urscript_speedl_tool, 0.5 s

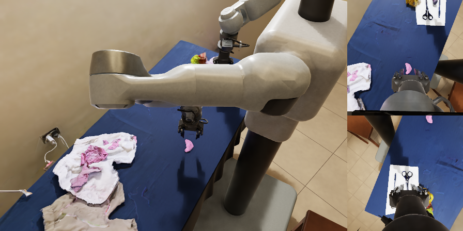R 228 850 987, 1 100 0, -100 1 9, 32. L 67 871 644, 1 98 18, 99 1 -12, 50. Camera 935, 0 75 66, 100 0 0

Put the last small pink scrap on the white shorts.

speedl(in_tool([0.000, 0.000, 0.000, 0.00, 0.00, 0.00]), a=5) # right
rq_move(162) # right
speedl(in_tool([-0.018, 0.002, 0.092, -0.01, 0.00, 0.03]), a=5) # left
rq_move(111) # left
